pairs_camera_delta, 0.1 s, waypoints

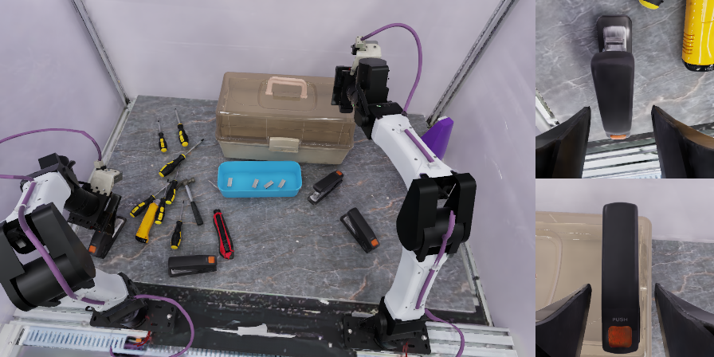R 222 -243 873, 1 -59 81, 100 2 0, 60. L -442 129 845, 6 35 94, 96 24 -15, 53. Camera 854, 1 -55 -83

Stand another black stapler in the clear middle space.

R: position x=+1 y=-5 z=-54 rotation rx=+0.8 ry=+0.2 rz=+0.4 grip=+1 | L: position x=-4 y=+6 z=+13 rotation rx=+0.4 ry=+0.0 rz=+0.3 grip=+1
